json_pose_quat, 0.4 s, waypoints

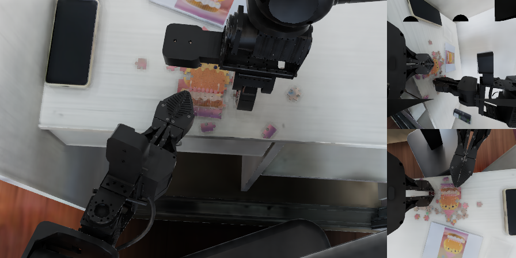R 368 -125 32, 0 0 -100, 91 -42 0, 14. L 378 -21 56, 67 -60 -44, -66 -75 0, 0. Camera 149 33 797, 24 -7 -97, -30 -95 0
{"right": {"position": [0.368, -0.125, 0.032], "rotation": [0.002, 0.842, 0.540, 0.001], "gripper": 0.014}, "left": {"position": [0.378, -0.021, 0.056], "rotation": [0.188, 0.792, -0.300, 0.497], "gripper": 0.000}}

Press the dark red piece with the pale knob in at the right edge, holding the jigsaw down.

{"right": {"position": [0.374, -0.114, 0.025], "rotation": [0.003, 0.842, 0.539, 0.001], "gripper": 0.011}, "left": {"position": [0.401, -0.041, 0.039], "rotation": [0.188, 0.792, -0.300, 0.498]}}
